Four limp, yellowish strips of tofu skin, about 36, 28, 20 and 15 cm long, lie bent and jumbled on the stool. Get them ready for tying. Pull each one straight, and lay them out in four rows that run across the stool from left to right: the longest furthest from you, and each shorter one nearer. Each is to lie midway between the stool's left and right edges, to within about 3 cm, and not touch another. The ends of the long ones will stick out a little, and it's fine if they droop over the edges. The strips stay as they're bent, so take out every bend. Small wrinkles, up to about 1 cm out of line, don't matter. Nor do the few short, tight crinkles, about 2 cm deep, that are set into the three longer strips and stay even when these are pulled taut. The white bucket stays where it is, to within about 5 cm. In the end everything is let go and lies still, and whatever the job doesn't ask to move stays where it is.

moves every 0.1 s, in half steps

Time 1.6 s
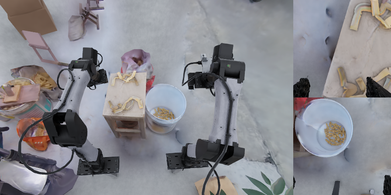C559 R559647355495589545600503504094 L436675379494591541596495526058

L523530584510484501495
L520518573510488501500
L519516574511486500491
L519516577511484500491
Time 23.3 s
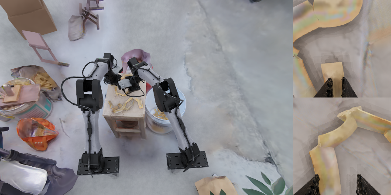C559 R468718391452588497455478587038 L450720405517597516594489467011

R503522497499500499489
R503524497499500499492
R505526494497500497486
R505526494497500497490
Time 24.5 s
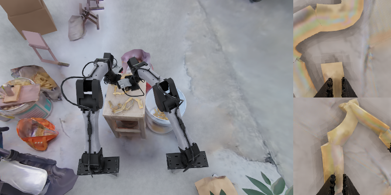C559 R467717393451587499455475586011 L450719406517597517594489467011

R530492479490508493490 L500468494499472501490
R541476476488514492490 L498456496500460503490
R549466474488518492490 L497448497500452506490
R553458472487520491491 L497442497503446506490
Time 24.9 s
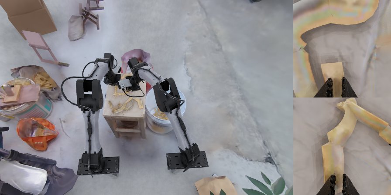C559 R468717391452588499458478588011 L450720405515598515598488485011

R553456475487522493491 L496438499506444508490
R553454481488524495491 L490434502510440509490
R552458482490524496491 L489438500510440509490
R550462484493524496491 L486442501510438509490
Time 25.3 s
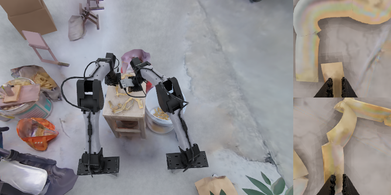C559 R473715388454589498466484593011 L450718403508598515599490511011

R548466487493524496491 L484448499512438511490
R546468491494522497491 L483450498512438511490
R541468497496522499491 L480448498513438512490
R540468498496524499491 L483446501513438512490
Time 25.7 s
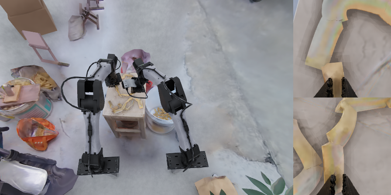C559 R477715386456590498474490596010 L448719401501599514592494538011

R537468501497524500491 L486446498513438512490
R534468501497524500491 L486448495513438512490
R533470503497524500491 L485450489512438511490
R531470504499522501491 L485452486510438512490
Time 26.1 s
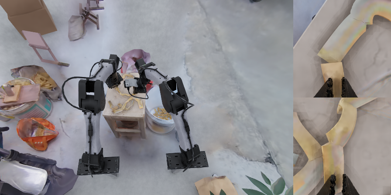C559 R481716386458591498484495599010 L447719400493599513578497562011

R531472504499522501491 L485454484509438511490
R531474504499524501491 L485456481508438512490
R530476506499524501491 L484460479506438511490
R530476506500524500491 L484462479506438511490
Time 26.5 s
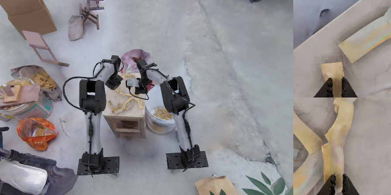C559 R483717386458591498493499600010 L446719397488599509558500582011

R529476507501524501491 L484466479506438511490
R530478509500524500491 L484468479506438511490
R530484509499524501491 L486474479505442513490
R530488509499522501491 L488478481503444511490
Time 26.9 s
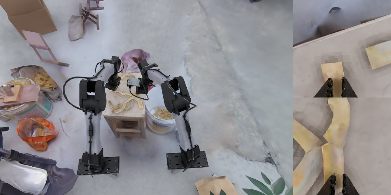C559 R484717386458591500502501600010 L444719394484599504532501595011

R527488506500518500491 L491478486503460511490
R527492506500514500491 L493484490503472511490
R527498506500512500491 L494490495502480510490
R527502506501512499491 L494496495502484510490
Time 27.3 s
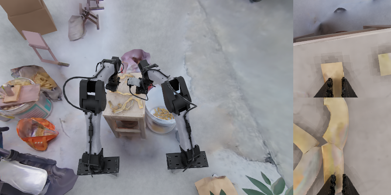C559 R484717386458591501506502600010 L444719392483598502519501598011

R528504505501510499491 L494498495502488510490
R528508505501508499491 L496504496500492508490
R527512503501508499491 L494508495499494510490
R527512503501506499491 L496508496499496510490
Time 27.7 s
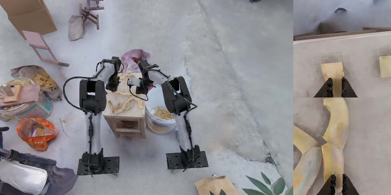C559 R484717386457590502508502600010 L444719392482598502514500599011

R527512503500506497491 L496508496499498510490
R527512503500506497491 L496508496499500510490
R527512503500506497491 L496506496499500510490
R527512503500506497491 L496506496499500510490
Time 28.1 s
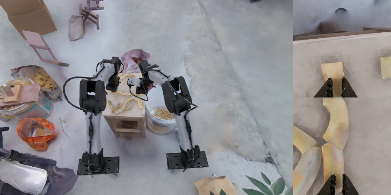C559 R484717386457590502508502600010 L444719392482598502513500599011

R527512503500506497491 L496506496499500510490
R527512503500506497491 L496506496500500508490
R527512503500506497491 L494504497500500506490
R527512503500506497491 L494502500
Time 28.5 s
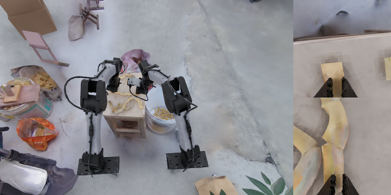C559 R484717386457590502508502600010 L444720391479598502514501599011

R527512503500506497491 L496498502
R527512503500506497491 L496500502
R527512503500506497491 L496500502
R527512503500506497491 L496500502
R527512503
R527512503
R527512503
R527512503
R527510503 L496498502
R528508505 L496496502499502499490
R531502504 L493494502498504496490
R533498506 L493492502500506492490
R534496507 L494492503498510490490
R539496508501504496491 L492492503498510487490
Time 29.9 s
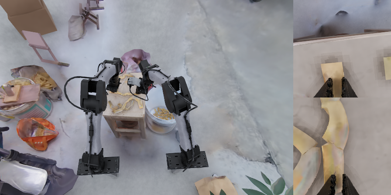C559 R484717387456590502508502600010 L444720392480598502516501599011

R540496510501504496491 L489492503498510487490
R541496511501504496491 L486490503498508487490
R541496511501504496491 L486490503500508489490
R541496511503504494491 L485488502498506490490
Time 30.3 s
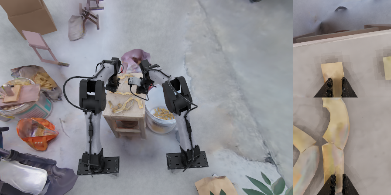C559 R485717387456590502509502600010 L444720392484599501519502598011

R540496510503504494491 L485488502500504492490
R537496510503504494491 L485488502500504494490
R537496510503502494491 L486488503500502494490
R536496508 L486488503
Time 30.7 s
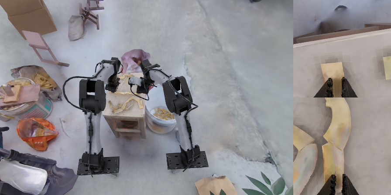C559 R486717388455589502509502600009 L444720392485599501520502598011

R533496506 L486488503
R530496503500502494493 L486488503
R518502495 L486488503
R501500484 L486488503
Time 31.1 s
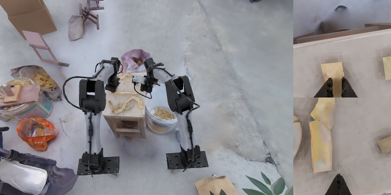C559 R492717391459591505513500599000 L444720392485599501521502598011

R500500500500500500500 L500500500500500500490
R500500500
hold
R494498497
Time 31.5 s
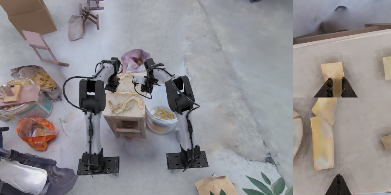C559 R493717390460591505512500599000 L444720392484599501521502598011

R492496500
R490494502
R490494502
R492492500 L497496500500500500514
R492490500 L497494500500500500505
R493486502501500501514 L497488500500500500522
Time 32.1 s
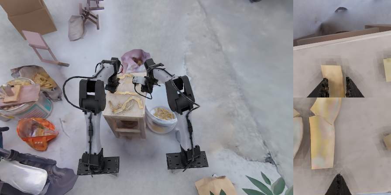C559 R493717390460592504512501599002 L443720392483599501521502598022

R494480503501500501507 L500482500500500497515
R496474504501500501506 L501474501500500497512
R496466504 L503468500
R495456506503500503511 L503450500
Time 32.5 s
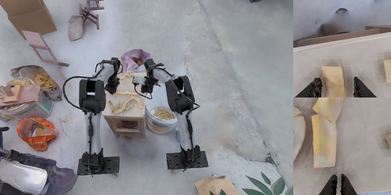C559 R493717389460592503512502599010 L443720392483598501521503598035

R495448509504500504510 L503432503
R493442510504508504512 L503418506501508496500
R492434512504514504507 L501416501500516494500
R488430516506526503505 L500430497497530497500
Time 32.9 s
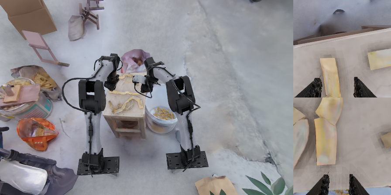C559 R493715389460592503514502599024 L443714394483598503522501598035

R488432522506536503500 L501440499497542497500
R483440525504544501500 L502446507500552497500
R477448528503548503500 L501448514503558497500
R473456532504552504505 L501446523504562496500
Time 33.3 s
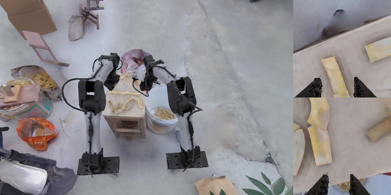C559 R493710390464593509533503594026 L443712393483598502544506590036

R472458539507554504505 L501446531507564495500
R471458549510554504506 L499446540511564494500
R468458555513554504500 L499452543510564493500
R466458561514556505505 L500456547511564491500
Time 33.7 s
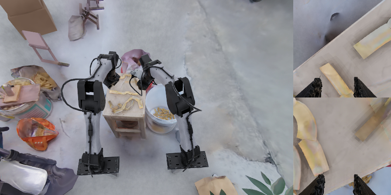C559 R490708393469594516554503584034 L442710396483598506567507574036

R467468559513556507500 L503458549511566491500
R467478557512556505500 L508468548509566490500
R468486555510556504500 L509476546507566490500
R470498554507556504500 L510486545507566490500
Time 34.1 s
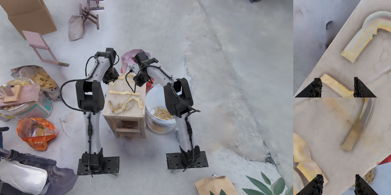C559 R487704397472593525570501571036 L441707400486598511584506555036

R472514551506556503500 L509492541507566490500
R478530545503558503500 L511498535505566488500
R480534542503554500500 L513500536508564488500
R482526538504544501500 L514500532508550488500
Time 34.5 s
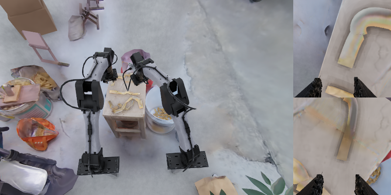C559 R485706401481593531586501551036 L440709403490599514596506526036

R484522535507536501500 L514500529508542488500
R487522529507532501500 L514504524507538487500
R486526527507530501500 L514510521505536488500
R483528528507526501500 L513512518505532488500
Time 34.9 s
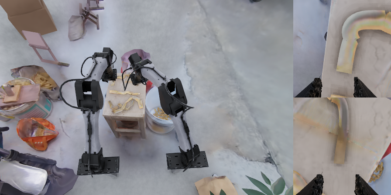C559 R485708402486593533592500539036 L440710405493598516599505511036

R481528529507524501500 L512512517504528487500
R481524529509522502500 L513512515504526487500
R483516530509518502500 L513506515504520487500
R483512528510514504500 L512502514505514488500
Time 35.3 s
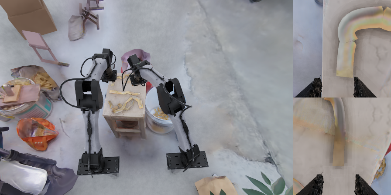C559 R485710402488594533595500532036 L440712406495599516600505503036

R483510528509510502500 L513498512505510488500
R483510525509506502500 L515496511504508487500
R483512525509506502500 L513494512504508487500
R483512525509506502500 L513492512504506487500
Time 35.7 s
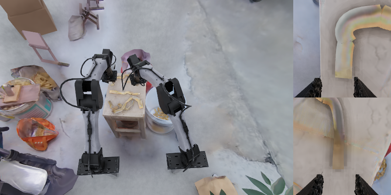C559 R484710404489593535595500530036 L440713406496599516600504500036

R484510520507504501500 L510492512505506488500
R488504513 L508490512505504491500
R495496509 L506488511505502494500
R499494504 L505488510
